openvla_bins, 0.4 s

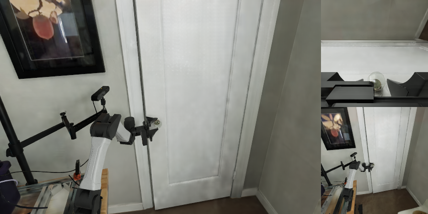R -28 110 1116, 95 -16 26, 5 92 40, 74. Camera 667, -5 -92 -40

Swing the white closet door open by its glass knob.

129 127 129 128 127 129 255
